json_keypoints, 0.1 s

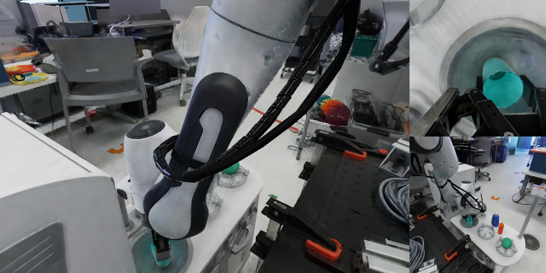R 591 178 12, 2 -1 -100, -83 56 -2, 49. Camera 274 401 558, 54 -67 -52, -78 -63 0
{"arm": {"points": [589.1, 178.8, 132.3, 619.3, 158.8, 12.9, 562.8, 197.5, 11.7]}}

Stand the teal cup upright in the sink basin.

{"arm": {"points": [591.1, 181.3, 134.1, 603.1, 173.1, 14.1, 579.8, 189.6, 14.1]}}
